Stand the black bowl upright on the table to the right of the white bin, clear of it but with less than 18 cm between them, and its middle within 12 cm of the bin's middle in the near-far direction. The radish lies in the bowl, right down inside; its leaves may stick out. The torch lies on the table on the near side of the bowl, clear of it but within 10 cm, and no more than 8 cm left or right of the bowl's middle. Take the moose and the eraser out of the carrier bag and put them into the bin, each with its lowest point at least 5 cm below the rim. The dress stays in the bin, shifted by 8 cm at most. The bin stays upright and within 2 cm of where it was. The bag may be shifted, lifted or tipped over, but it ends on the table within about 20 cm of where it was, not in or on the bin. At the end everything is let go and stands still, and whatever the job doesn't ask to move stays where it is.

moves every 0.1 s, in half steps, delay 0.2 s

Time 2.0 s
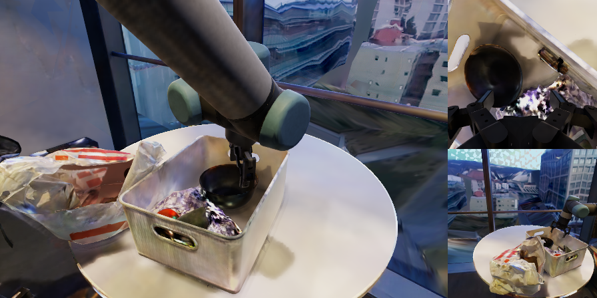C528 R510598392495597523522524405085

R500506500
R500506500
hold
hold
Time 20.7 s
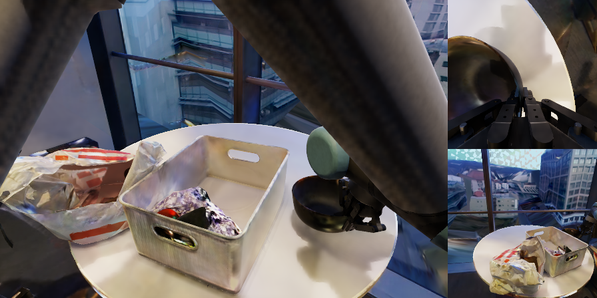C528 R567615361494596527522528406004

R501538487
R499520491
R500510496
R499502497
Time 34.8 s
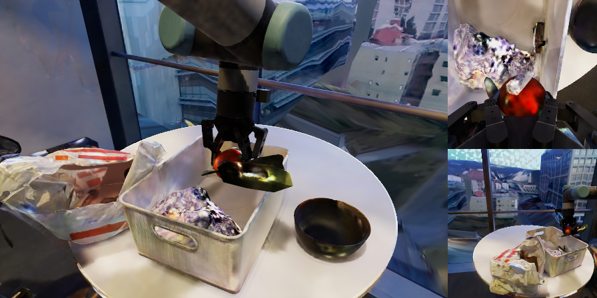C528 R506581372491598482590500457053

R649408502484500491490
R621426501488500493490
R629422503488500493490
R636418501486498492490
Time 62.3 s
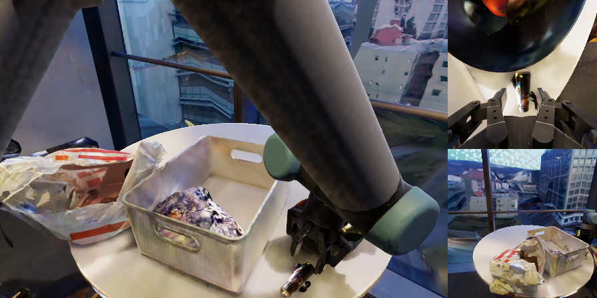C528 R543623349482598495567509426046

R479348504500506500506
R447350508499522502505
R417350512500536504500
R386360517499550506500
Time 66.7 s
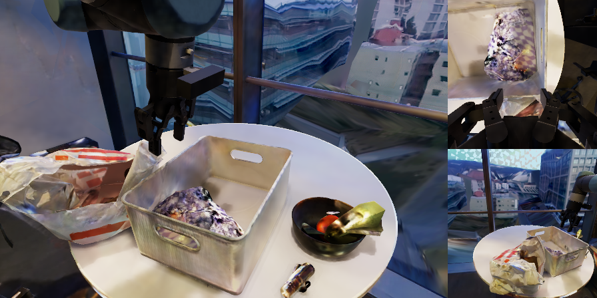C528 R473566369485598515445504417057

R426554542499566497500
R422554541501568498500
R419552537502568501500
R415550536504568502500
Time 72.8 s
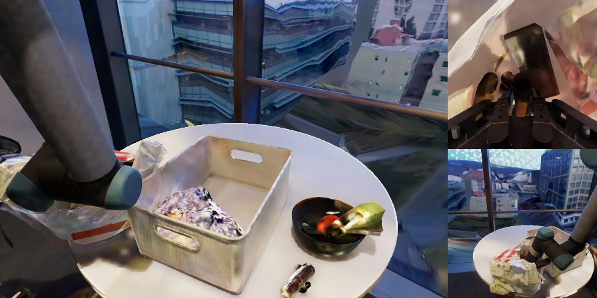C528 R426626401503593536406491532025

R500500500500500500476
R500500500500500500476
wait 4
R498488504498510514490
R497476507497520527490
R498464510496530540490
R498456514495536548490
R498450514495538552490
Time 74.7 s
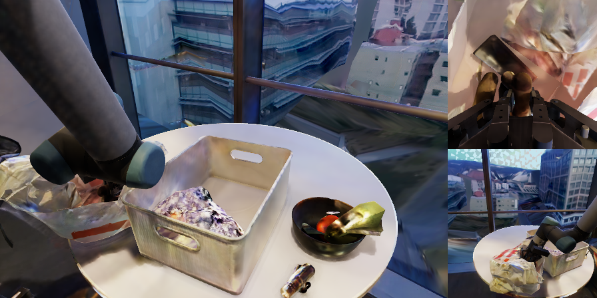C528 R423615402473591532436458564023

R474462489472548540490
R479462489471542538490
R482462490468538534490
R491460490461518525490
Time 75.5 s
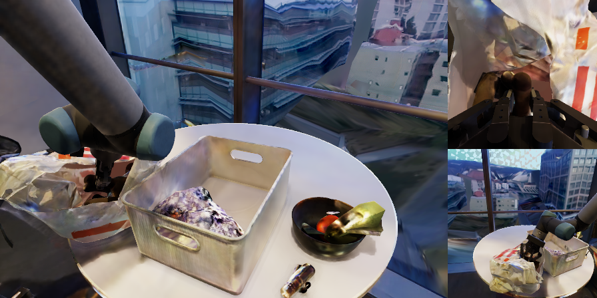C528 R418607400456588518470467589023

R493444482448462510490
R486442477448460515490
R482440475447460517490
R484454480460470513490
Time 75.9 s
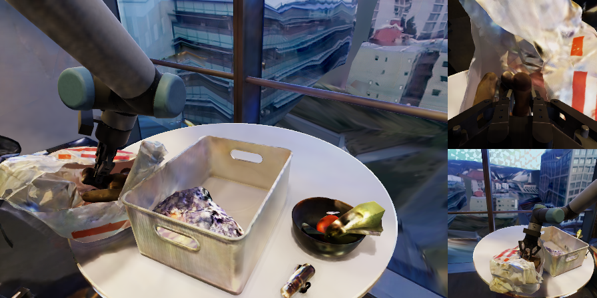C528 R418602398453588493459486590023

R488468486472480510490
R493482491484488506490
R498492495492494503490
hold
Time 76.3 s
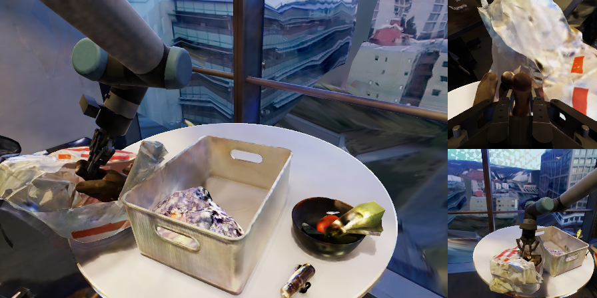C528 R417596396450582471448499586023

hold
hold
R494488493487500495490
R490472487475502487490
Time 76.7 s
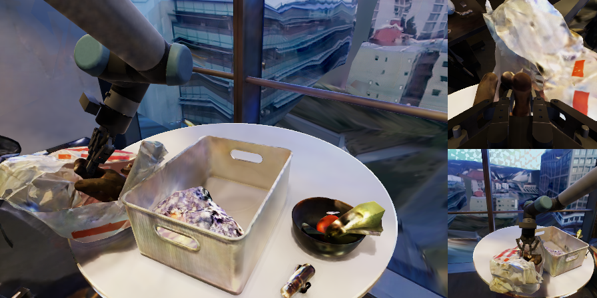C528 R416595395450580468447500585023

R487454479464506478490
R486444477456508470490
R486436472451512466490
R486434472448514463490
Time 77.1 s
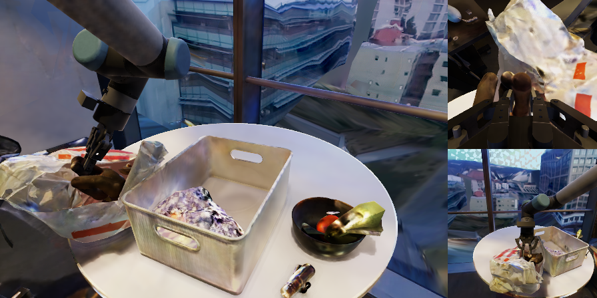C528 R415592394453579461447510584023

R486432472447514460490
R486430472448516458490
R485430474461510453490
R486430477476506449490
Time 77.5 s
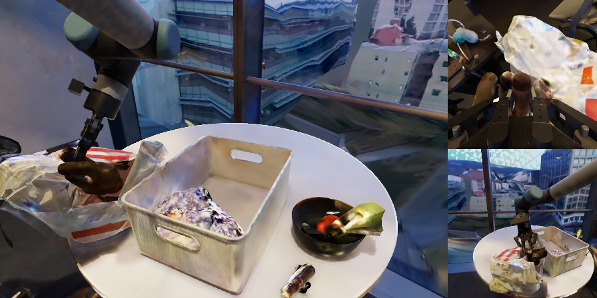C528 R414584391462576447454535582023

R487432479493498445490
R488430482505492441490
R489430485513488438490
R490428487520486437490
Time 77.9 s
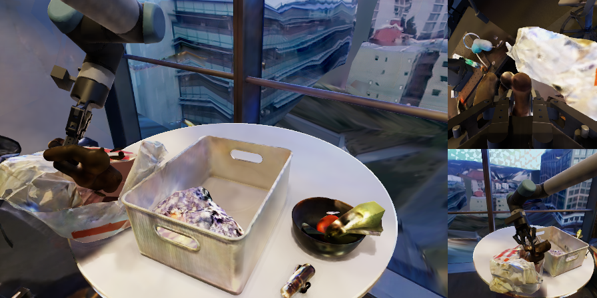C528 R412576387476575438465553577023

R493434491526484439490
R495440491531484442490
R496444494535482443490
R496446494539482445490
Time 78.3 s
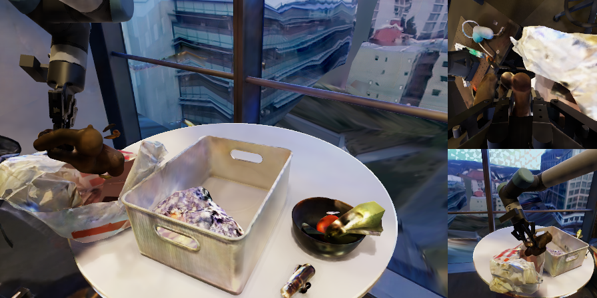C528 R411569386500581442475556579023

R502448496539482445490
R505448498541482446490
R530436500536482457490
R554424501534480467490
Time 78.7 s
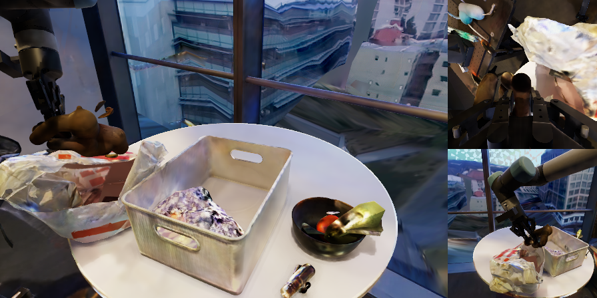C528 R411563386524586455480550585023

R590410503528480481490
R620400505521480492490
R643392506517480501490
R618416504512486503490
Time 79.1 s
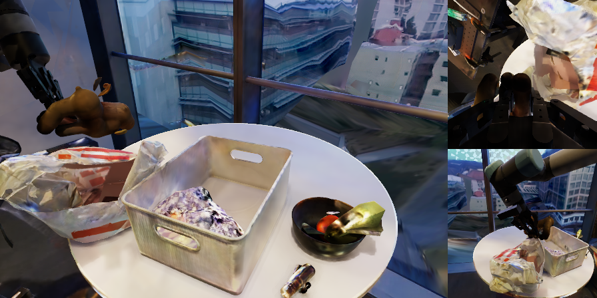C528 R416554386540586470480541589023

R624414505511486505490
R591438502507490503490
R564458499506494502490
R538474497
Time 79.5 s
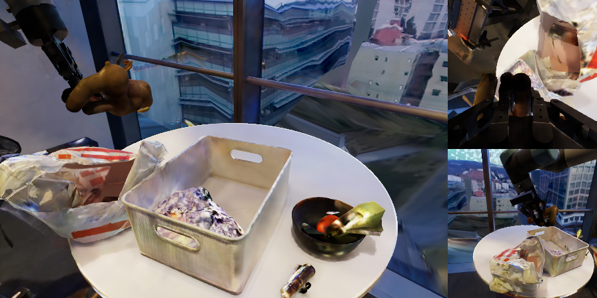C528 R431543387541588477473536589023

R520486498
R512492497
R508494497
R505496498
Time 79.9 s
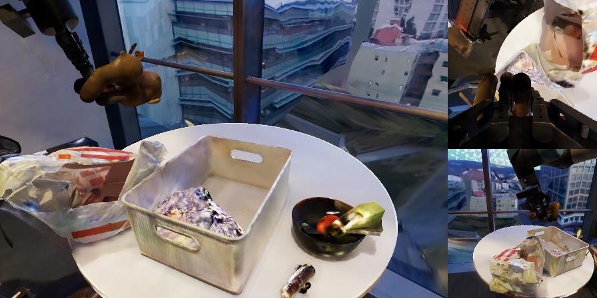C528 R437540388541589479470535589023

hold
hold
hold
hold
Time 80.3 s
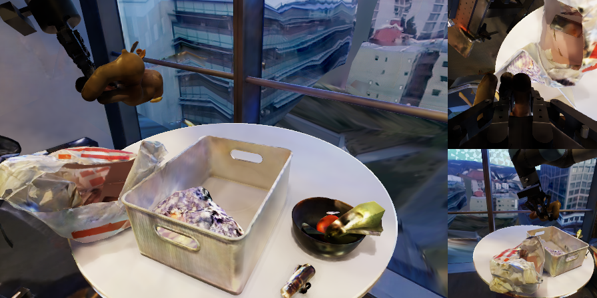C528 R438539387541589480470534589023

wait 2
R500504500499498502490
R507510503499496506490
R517522505498494510490
R532536507497492516490
R545548511497488523490
R560562512498484530490
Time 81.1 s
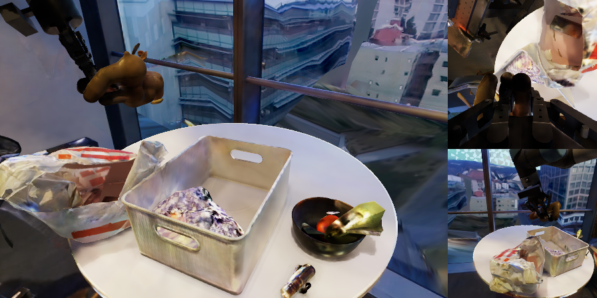C528 R438540387540590480469534589023

R574574514500480535490
R586584517503474538490
R597590517507470540490
R609592516511466541490
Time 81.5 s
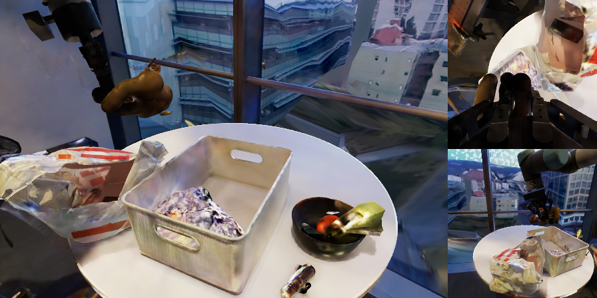C528 R445546389531593482460530587023

R616594514515462541490
R622592510520460539490
R627588508526456537490
R629584503530454532490
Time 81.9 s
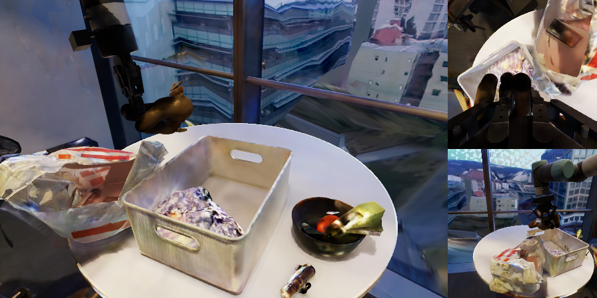C528 R457557391517598489445519581023

R631578499535454526490
R629570492537454520490
R627562489538454514490
R620554484537456509490
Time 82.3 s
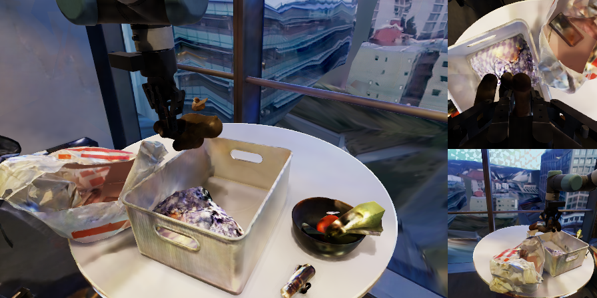C528 R473567391504600502429501571023

R613546480537458505490
R603538478537462500490
R592532478533466499490
R578526479528472497490
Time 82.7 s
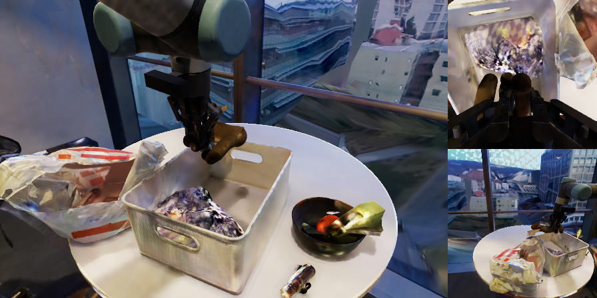C528 R487573390497598518418487555023

R562520483523478497490
R545516486517484496490
R527510492510490498490
R515508495505494498490
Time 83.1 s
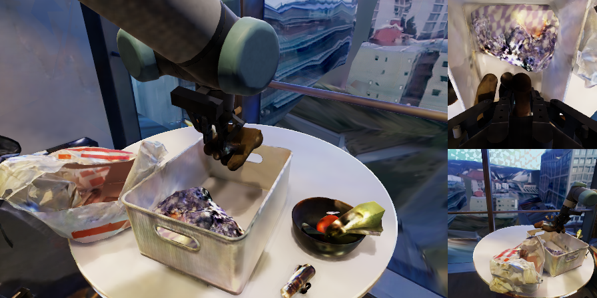C528 R497576387495595529411482543023

R508506497
R503506499
R503506499
R500504500
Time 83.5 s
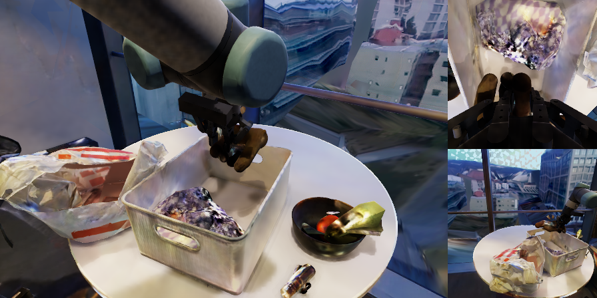C528 R499576386496594532410482540023

hold
hold
hold
hold
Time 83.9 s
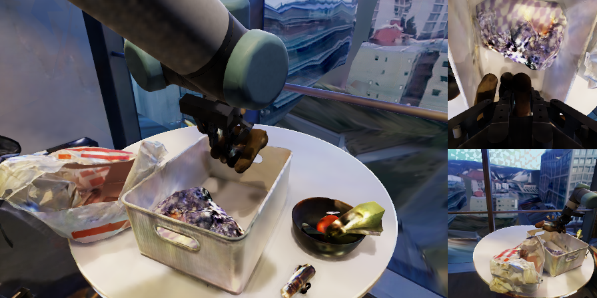C528 R500577386495594533410482539023

hold
R504518506
R516566520
R524632536
R528698547
R523742549
R513700536
R503694528
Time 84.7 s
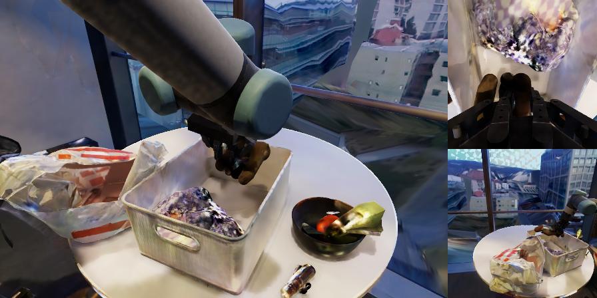C528 R502590390495594533410482539023

R495654517
R493608510
R495570507
R497538503
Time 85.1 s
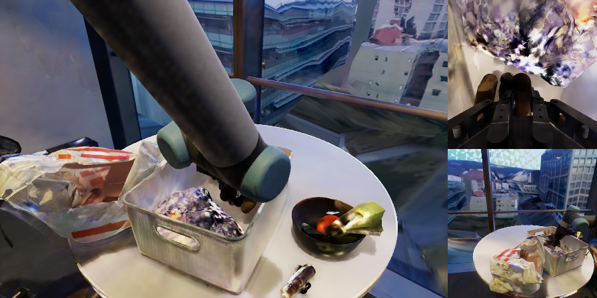C528 R504614394495594533410482539023

R497518501
R497508501
R497504501
hold
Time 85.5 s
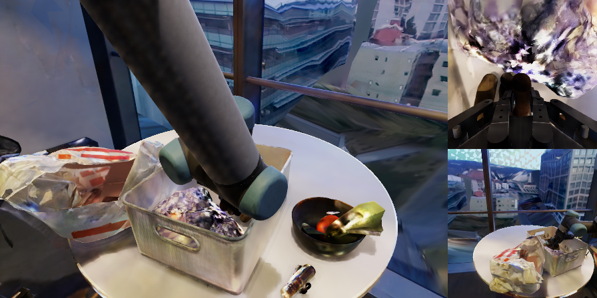C528 R503620394495594533410482539023

hold
hold
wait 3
R500498500500500500530
R500498500500500500530
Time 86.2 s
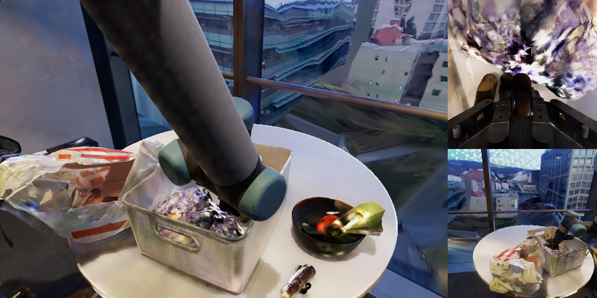C528 R503620394495594532410482539023

R500498500500500500530
R500498500500500500530
R502498501500500500524
R502498501500500500509
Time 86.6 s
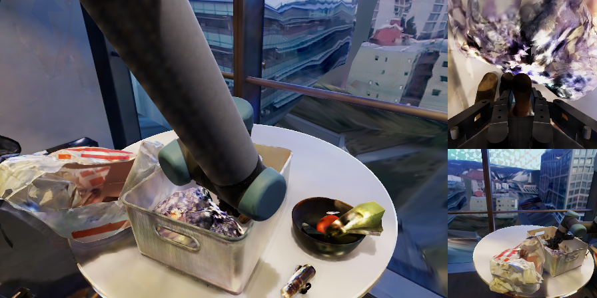C528 R503621394495595532410482539036

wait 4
R502498501
hold
hold
R498454484
R495412470
R462386456498492504500
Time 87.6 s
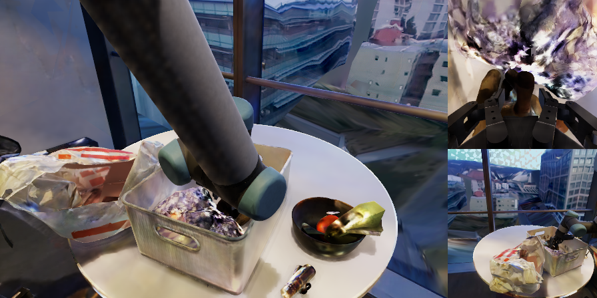C528 R503620394495595532410482539053

R428374443494484508500
R393378439491476511506
R370384438487470514506
R390416451489476511508
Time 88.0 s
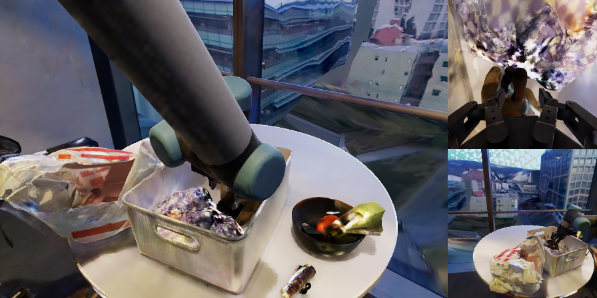C528 R500608390494595532409482537053

R381420452488474512508
R375420451488474512500
R361414448487472514505
R350406445486468513500
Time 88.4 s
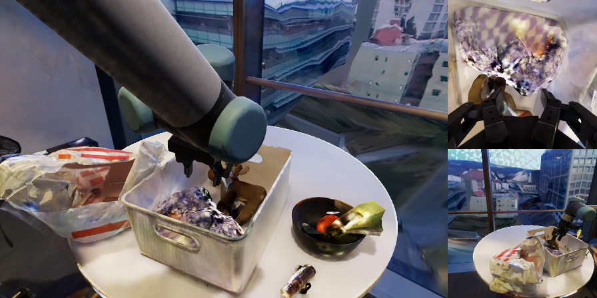C528 R487595384486596526406479528059

R382428456488476512506
R378426455488474512506
R374422453488474512500
R363414448487470514506
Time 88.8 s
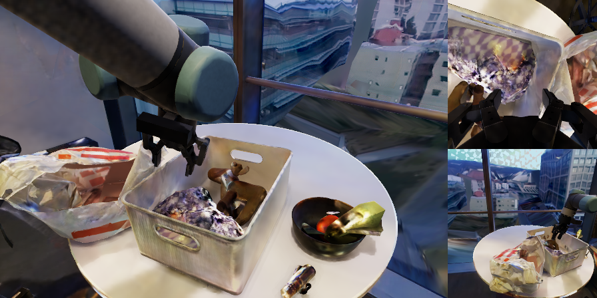C528 R471585379479596519405475518063

R353404446486468513500
R384424457489474511500
R419448470492482508500
R453470482496490505500
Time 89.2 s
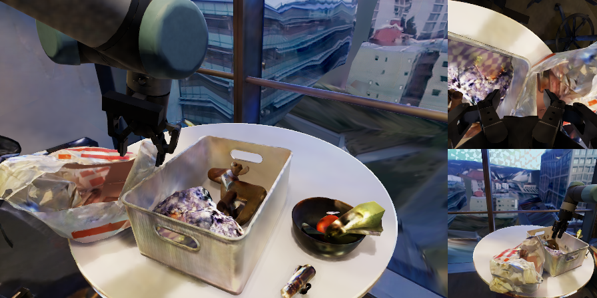C528 R456575373472595512405471509068

R476486490498494504500
R487494495
R492498499
R496500500
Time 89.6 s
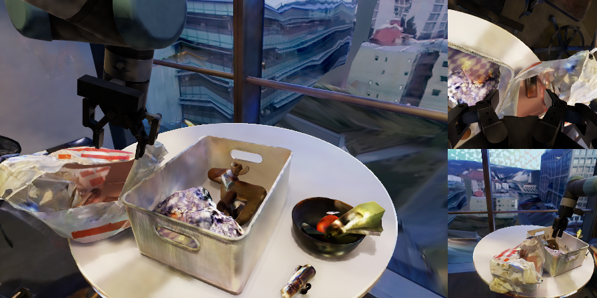C528 R448570370469595508405469504069

hold
hold
hold
hold
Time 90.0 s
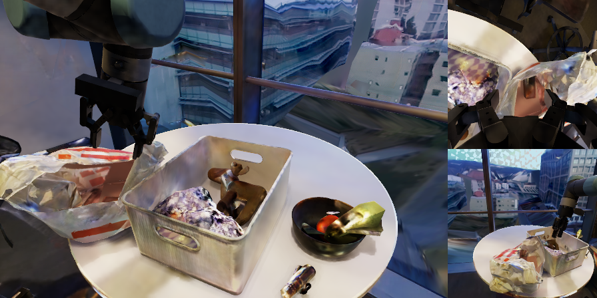C528 R447569370469595508405468503069

R493512510499500497500
R471538538499500493500
R435572570501500487500
R396606597503500484500
R360630610506500481500
R344634601507500483500
R359614577506500485500
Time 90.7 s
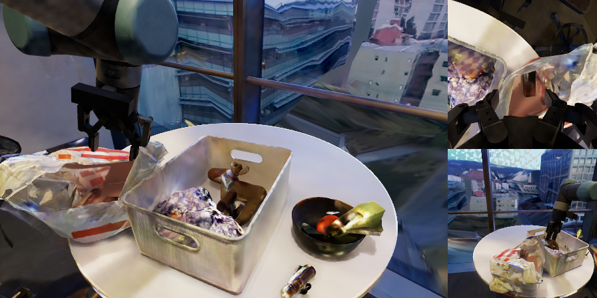C528 R441576378473596508404472502069

R396582549504500491500
R435554525
R466532509
R483520499
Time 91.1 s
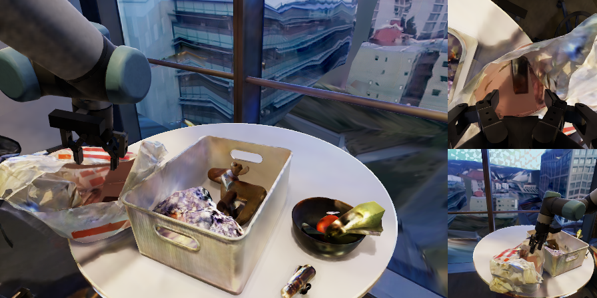C528 R425589389479597511402478501069

R493512497
R496510494
R498508495
R500506496
